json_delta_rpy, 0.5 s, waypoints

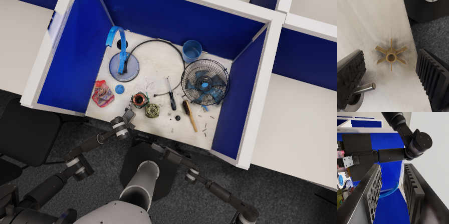R 332 -16 176, 19 92 33, -6 -33 94, 22. L 409 181 35, 0 0 -100, -95 33 0, 50. Camera 435 -57 1228, 9 2 -100, 28 -96 0

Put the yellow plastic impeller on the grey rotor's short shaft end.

{"right": {"position": {"x": 0.0, "y": -0.1, "z": 0.0}}, "left": {"position": {"x": -3.2, "y": 1.8, "z": -23.1}, "rotation": {"roll": 0.0, "pitch": 0.4, "yaw": 0.0}, "grip": 0.25}}
